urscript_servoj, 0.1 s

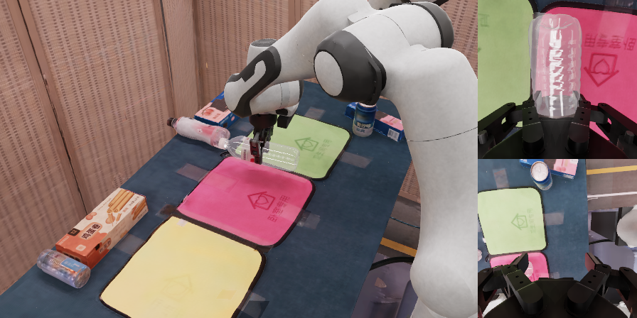R joints -1 -41 0 -153 0 112 46, 332 -255 324, 1 0 -100, -100 3 -1, 85. L joints -19 33 -13 -106 11 138 87, 551 -82 86, 0 0 -100, -17 98 0, 47. Camera 64 814 880, 42 -66 -62, -85 -53 -1
servoj([-0.0109, -0.7151, -0.0042, -2.6685, 0.0009, 1.9602, 0.7985]) # right
rq_move(0) # right
servoj([-0.3385, 0.5777, -0.2249, -1.8465, 0.1849, 2.4048, 1.5209]) # left
rq_move(115) # left

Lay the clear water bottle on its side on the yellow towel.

servoj([-0.3405, 0.5841, -0.2233, -1.8423, 0.1835, 2.4069, 1.5216]) # left
rq_move(236) # left
